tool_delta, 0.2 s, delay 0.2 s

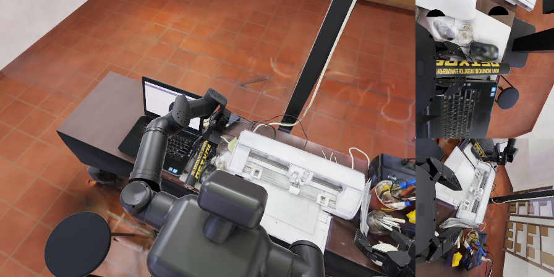R 542 861 183, 2 59 81, 100 -1 -2, 108. L -30 1105 586, -35 90 -27, -91 -26 32, 60. Camera 1135, 0 85 53, 100 0 0

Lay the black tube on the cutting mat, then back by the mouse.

L504500492500500500502
